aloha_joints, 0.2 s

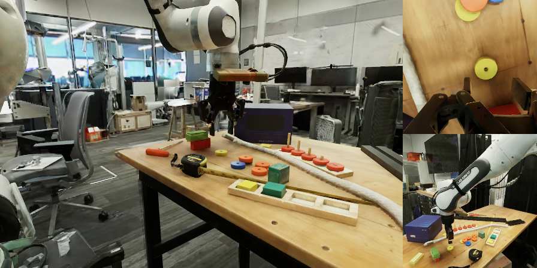R joints 27 19 -7 -112 3 131 -52, 573 218 68, 0 0 -100, -94 34 0, 51. Camera 58 -288 220, 64 74 -21, 75 -66 -1
[0.474, 0.326, -0.120, -1.953, 0.061, 2.282, -0.899, 0.62]

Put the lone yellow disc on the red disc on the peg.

[0.472, 0.353, -0.118, -1.964, 0.066, 2.314, -0.905, 0.61]
